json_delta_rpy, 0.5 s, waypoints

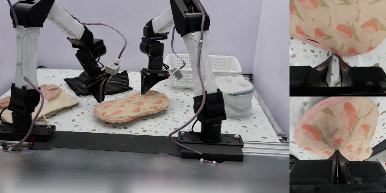R 281 -72 65, -18 4 -98, -91 -38 15, 0. L 247 96 46, -18 -53 -83, -95 32 0, 14. Camera -948 -181 547, 92 8 -37, 9 -100 1

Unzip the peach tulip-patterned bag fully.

{"right": {"position": {"x": 2.5, "y": -9.4, "z": -12.8}, "rotation": {"roll": -3.5, "pitch": -0.4, "yaw": 0.4}}, "left": {"position": {"x": -51.0, "y": 25.2, "z": -3.1}, "rotation": {"roll": -0.8, "pitch": 1.8, "yaw": 25.6}, "grip": 0.14}}
